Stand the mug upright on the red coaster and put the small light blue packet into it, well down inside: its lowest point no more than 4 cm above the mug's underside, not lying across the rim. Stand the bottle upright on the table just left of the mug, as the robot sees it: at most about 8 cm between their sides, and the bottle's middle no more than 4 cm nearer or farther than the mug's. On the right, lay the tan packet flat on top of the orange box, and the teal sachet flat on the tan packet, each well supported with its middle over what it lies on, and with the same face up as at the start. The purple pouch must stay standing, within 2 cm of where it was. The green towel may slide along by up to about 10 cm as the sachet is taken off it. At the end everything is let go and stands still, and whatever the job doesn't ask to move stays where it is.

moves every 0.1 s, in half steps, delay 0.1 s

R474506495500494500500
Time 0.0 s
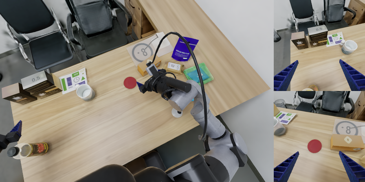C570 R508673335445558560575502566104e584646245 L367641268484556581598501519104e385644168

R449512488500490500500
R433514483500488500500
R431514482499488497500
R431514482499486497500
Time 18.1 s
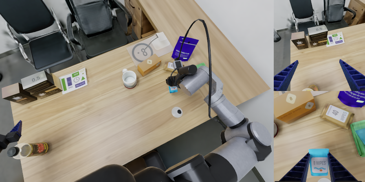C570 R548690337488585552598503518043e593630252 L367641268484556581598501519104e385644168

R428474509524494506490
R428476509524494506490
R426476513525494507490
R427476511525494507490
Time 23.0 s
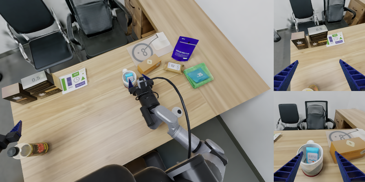C570 R500688343462526589592499540087e575655236 L367641268484556581598501519104e385644168

R569500514489490491507
R566500515488490492509
R568502515488492492506
R569504514489492491506
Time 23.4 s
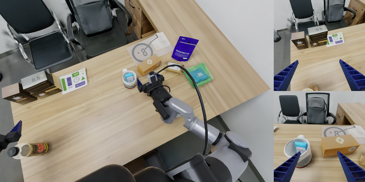C570 R513688345457535583588498547099e589640243 L367641268484556581598501519104e385644168

R570506514489492491500
R570508514489492491500
R570508514488492492500
R570510514488492492500
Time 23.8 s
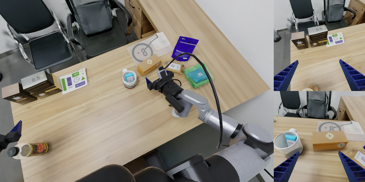C570 R526688348454544577585497553101e596624249 L367641268484556581598501519104e385644168

R572512515489492491500
R571516513487492490500
R570514514487492490500
R570516516489492491500
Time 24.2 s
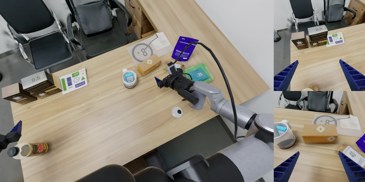C570 R540691350452554569581497559101e598610256 L367641268484556581598501519104e385644168

R570520516489492491500
R570524514488492492500
R568524515488492492500
R543516511494496493500
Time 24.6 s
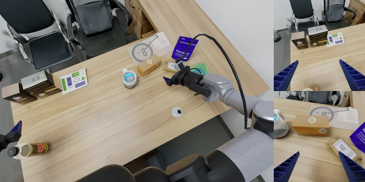C570 R553696353451562561577499564101e595603263 L367641268484556581598501519104e385644168

R537512510494496493500
R536516508494494495500
R541518512494496495500
R524512506
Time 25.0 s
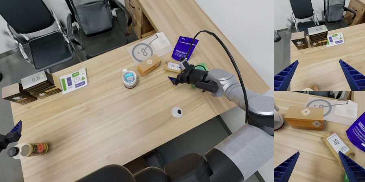C570 R559699354451566556575499567101e593603265 L367641268484556581598501519104e385644168

R521508507497498497500
R518510504497496497500
R520510505496498498500
R516508503496498498500
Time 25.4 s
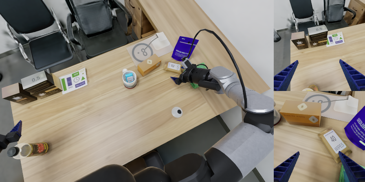C570 R563700355451568554573500568101e591606267 L367641268484556581598501519104e385644168

R514506504
R511504505
R512506503498498499500
R512506503
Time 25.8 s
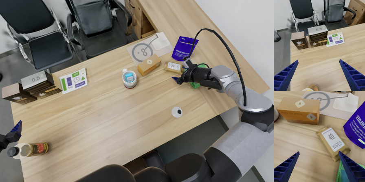C570 R565702355450570552572500569101e590607268 L367641268484556581598501519104e385644168

R510504502498500499500
R506502501
hold
hold
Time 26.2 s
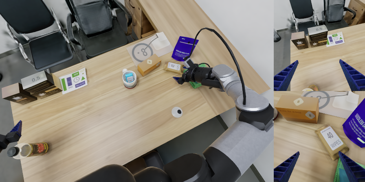C570 R566702356451570551572500569101e589608269 L367641268484556581598501519104e385644168

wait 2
R472508498
R445514495
R425516492
R426514493
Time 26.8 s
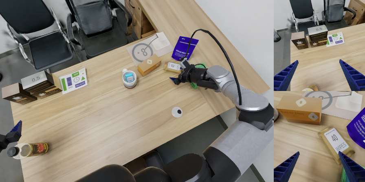C570 R558704355451570552573500569101e589608269 L367641268484556581598501519104e385644168

R425514492
R425516490
R440530492
R453542496
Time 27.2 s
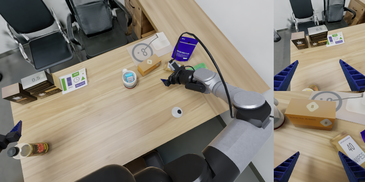C570 R544708354451570552572500569101e587610271 L367641268484556581598501519104e385644168

R478542501
R496534505
R505528509
R503528512
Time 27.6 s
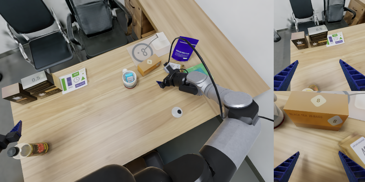C570 R541716354450570551572501569101e583616273 L367641268484556581598501519104e385644168

R503514521
R502502529
R505496533
R503500532
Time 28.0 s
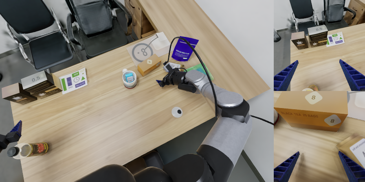C570 R541718359450570551572501569101e579620275 L367641268484556581598501519104e385644168

R505500533
R503498532
R506498529
R505498527
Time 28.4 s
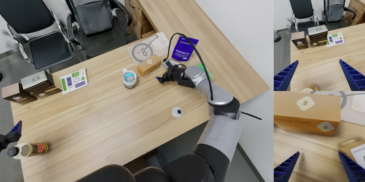C570 R541718365450570551572501569101e575622277 L367641268484556581598501519104e385644168

R506466511
R505432498
R524434491502504495500
R538456484504506491500
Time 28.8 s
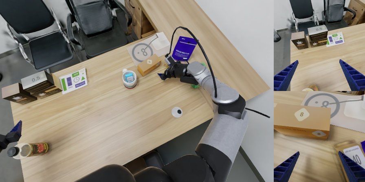C570 R545708366453570553574499567101e579615277 L367641268484556581598501519104e385644168

R555476485505508489500
R561488486504508491500
R563494487504508491500
R565490492505510489500
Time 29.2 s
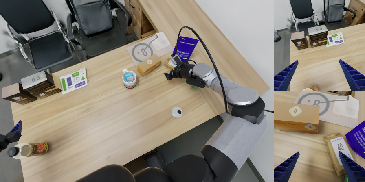C570 R557704364462572558577490563101e585607274 L367641268484556581598501519104e385644168

R536494494503506493500
R531496494502504495500
R536496494502506495500
R542494495505508494500
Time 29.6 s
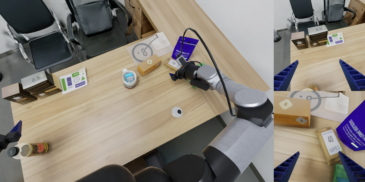C570 R566703363468572562579485559101e588605271 L367641268484556581598501519104e385644168

R520498496
R518498495
R519494497501502498500
R524496500502504496500
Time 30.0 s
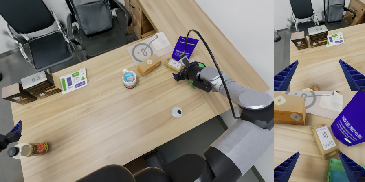C570 R570702362471571564580482557101e589604270 L367641268484556581598501519104e385644168

R514498498502504496500
R512498497
R512498497
R513498499501502498500
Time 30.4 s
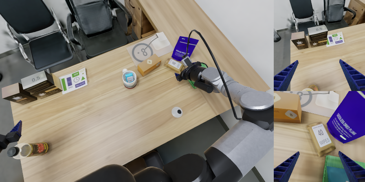C570 R573702362473572564581481555101e590603269 L367641268484556581598501519104e385644168

R515496500
R509498500
hold
hold
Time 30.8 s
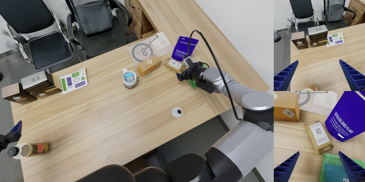C570 R575701362474571565581480554101e590602268 L367641268484556581598501519104e385644168

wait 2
R476508489498504505500
R452516480496508514500
R435522473494508519500
R438524472492510518500
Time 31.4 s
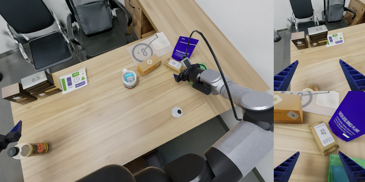C570 R567704359472571565585488551101e590603268 L367641268484556581598501519104e385644168

R441528475493508516500
R443534476494508517500
R466540487497506512500
R487540494
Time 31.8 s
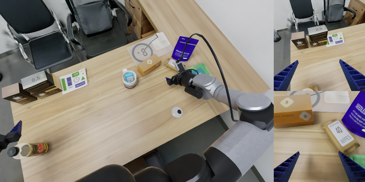C570 R557711354467570563589499546101e590608268 L367641268484556581598501519104e385644168

R504534502
R504532502
R511522509
R518514515
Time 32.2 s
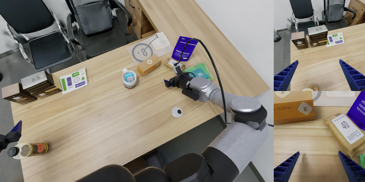C570 R557718355467570563589500546101e588615268 L367641268484556581598501519104e385644168

R523504521
R521500522
R519496522
R519498517
